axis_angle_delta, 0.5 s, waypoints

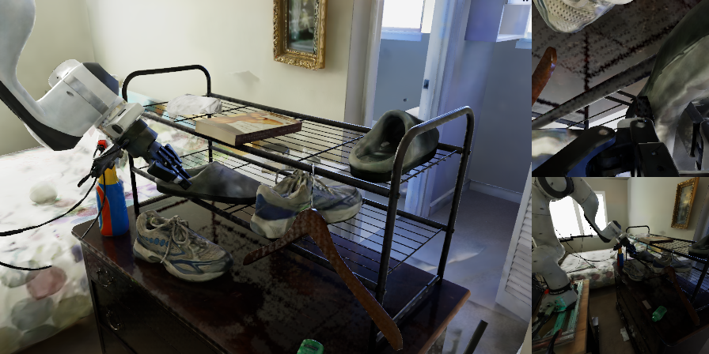R 581 140 199, 52 -45 -72, 68 73 3, 22. Camera 112 -642 576, 63 68 -38, 73 -68 0

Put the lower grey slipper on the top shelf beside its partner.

position: -1.7 -0.1 2.0; rotation: -0.52 -0.85 0.05 1.5; gripper: 0.0
